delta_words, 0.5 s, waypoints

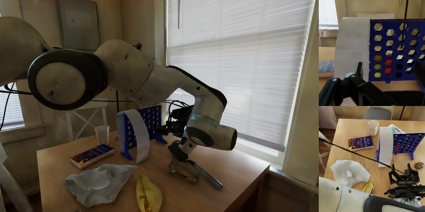R 5 262 724, -69 10 71, 72 0 70, 80. Camera 461, 0 23 97, 100 1 0

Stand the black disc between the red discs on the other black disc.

R up 2 away 1 tipaway 0 close 1
